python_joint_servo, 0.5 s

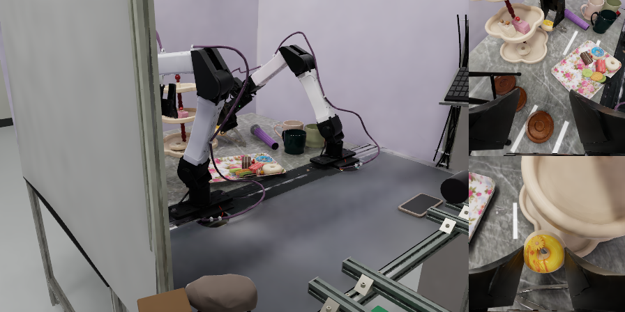R joints 14 121 82 -19 -56 -53, 426 -71 84, 9 88 -47, 100 -9 3, 66. L joints 26 72 65 -76 70 83, 250 270 247, 45 -83 -34, -88 -47 0, 85. Camera -881 879 583, 73 -58 -36, -62 -78 0
right.servo_j([0.245, 2.109, 1.424, -0.329, -0.980, -0.930])
right.gripper.move(0.066)
left.servo_j([0.449, 1.263, 1.129, -1.331, 1.220, 1.449])
left.gripper.move(0.085)

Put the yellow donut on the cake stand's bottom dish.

right.servo_j([0.057, 2.532, 1.897, 0.080, -1.414, -0.552])
right.gripper.move(0.059)
left.gripper.move(0.086)
